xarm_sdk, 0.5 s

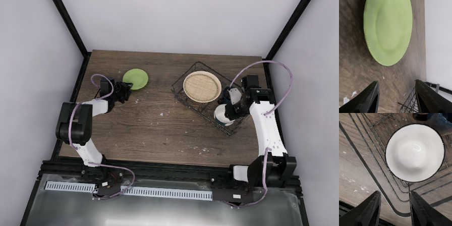R 261 -273 183, 21 17 -96, 38 -92 -8, 31. L 444 224 79, 74 -40 -54, 47 -26 84, 40. Camera -162 -30 990, 46 3 -89, 6 -100 -1
right.set_servo_cartesian([260.8, -272.6, 182.9, -175.2, -15.3, 21.2])
right.set_gripper_position(302)
left.set_servo_cartesian([444.3, 223.9, 78.5, 122.7, -0.4, 61.5])
left.set_gripper_position(382)

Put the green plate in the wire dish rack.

right.set_servo_cartesian([260.9, -272.6, 182.9, -175.2, -15.3, 21.2])
right.set_gripper_position(304)
left.set_servo_cartesian([453.7, 250.3, 56.3, 122.1, 1.0, 68.4])
left.set_gripper_position(387)
